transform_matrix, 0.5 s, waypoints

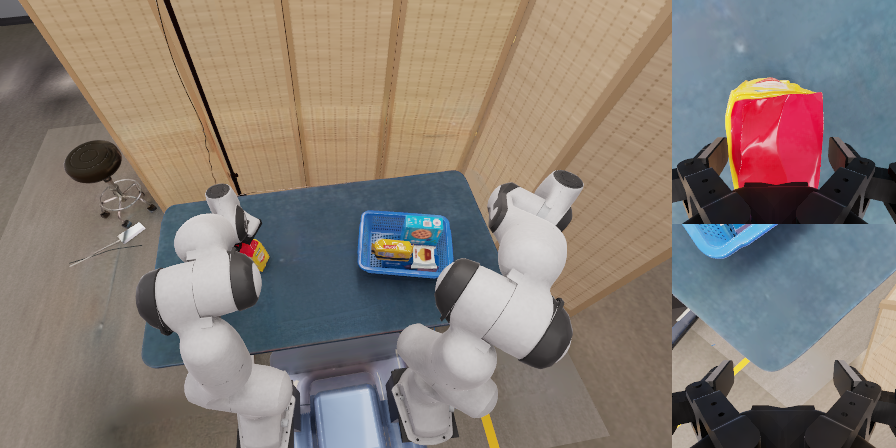R 356 -584 274, 0 0 -100, 75 -67 0, 85. L 508 316 149, -1 0 -100, -91 42 1, 85. Camera -151 6 1261, 55 -2 -84, -8 -100 -2
right matrix: 0.667 0.745 0.001 0.356 0.745 -0.667 -0.004 -0.584 -0.002 0.003 -1.000 0.274; gripper: 0.085
left matrix: -0.422 -0.906 -0.009 0.508 -0.907 0.422 0.000 0.316 0.004 0.008 -1.000 0.149; gripper: 0.085

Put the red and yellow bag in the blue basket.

right matrix: 0.655 0.756 -0.001 0.356 0.756 -0.655 -0.004 -0.584 -0.004 0.002 -1.000 0.274
left matrix: -0.422 -0.907 0.000 0.511 -0.907 0.422 0.003 0.315 -0.003 0.001 -1.000 0.143
